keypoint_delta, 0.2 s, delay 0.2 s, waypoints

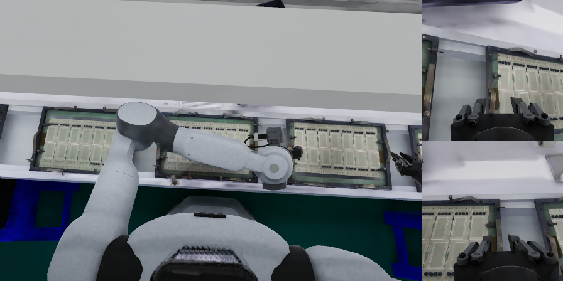R 635 906 182, 4 76 65, 100 0 -6, 30. L 275 910 201, 43 84 33, 90 -44 -5, 45. Camera 1022, 0 97 25, 100 0 0

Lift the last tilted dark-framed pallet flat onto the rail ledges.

R498485501504499502495499503 L500483502504499498496504498
